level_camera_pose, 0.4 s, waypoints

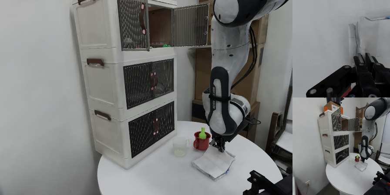R 345 511 752, 27 94 18, -80 33 -50, 9. Camera 596, -2 29 96, 100 6 0
R586628438527594518420533450009

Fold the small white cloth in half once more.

R578623428556575535436566461000
